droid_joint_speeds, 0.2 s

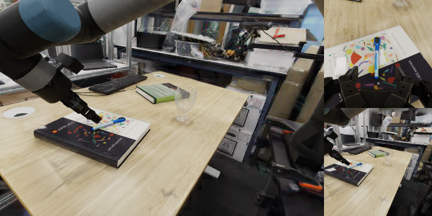R joints -159 -40 68 -92 -121 134, 621 240 89, -18 -62 -76, -96 28 0, 69. Camera 254 549 337, 37 -83 -42, -88 -45 11

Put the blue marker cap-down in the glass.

[-0.01, 0.01, 0.07, -0.10, -0.01, -0.02, 0.55]
